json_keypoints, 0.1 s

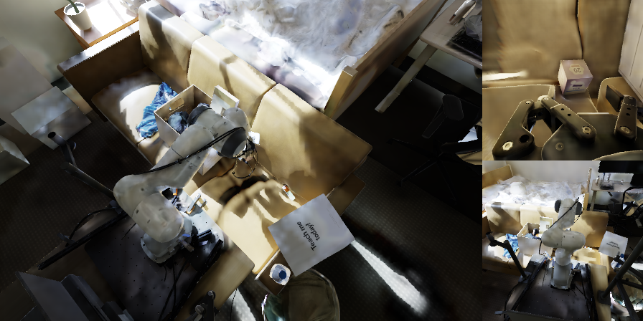R 592 126 -229, 15 6 -99, 8 99 7, 80. Camera 47 -350 1056, 33 31 -89, 68 -73 0
{"arm": {"points": [574.0, 118.9, -110.9, 588.4, 76.4, -232.9, 596.3, 175.8, -225.6]}}

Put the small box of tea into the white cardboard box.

{"arm": {"points": [581.4, 118.2, -120.3, 597.1, 75.7, -242.2, 608.4, 175.0, -234.1]}}
